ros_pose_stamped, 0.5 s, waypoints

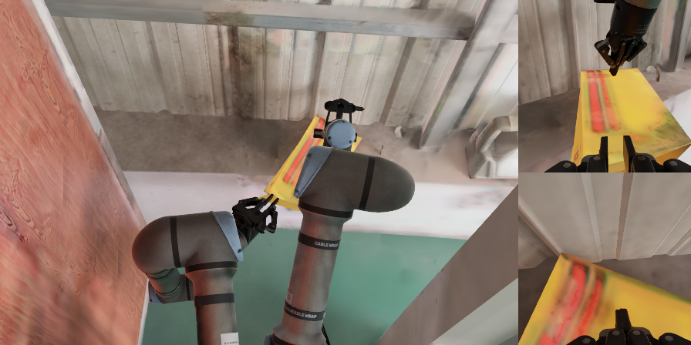R 710 -463 674, 38 -18 -91, -43 -90 0, 1. L 560 -219 701, 53 -79 -31, -83 -56 1, 17. Camera -95 33 2564, 37 -12 -92, -31 -95 0
right_pose: {position: {x: 0.7100, y: -0.4631, z: 0.6738}, orientation: {x: 0.953, y: -0.213, z: 0.212, w: 0.046}}
right_gripper: {position: 0.0006}
left_pose: {position: {x: 0.5600, y: -0.2189, z: 0.7011}, orientation: {x: 0.713, y: -0.380, z: 0.518, w: 0.280}}
left_gripper: {position: 0.0168}

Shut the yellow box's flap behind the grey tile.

right_pose: {position: {x: 0.7101, y: -0.4631, z: 0.6739}, orientation: {x: 0.953, y: -0.213, z: 0.212, w: 0.046}}
right_gripper: {position: 0.0000}
left_pose: {position: {x: 0.5600, y: -0.2121, z: 0.6357}, orientation: {x: 0.638, y: -0.358, z: 0.594, w: 0.334}}
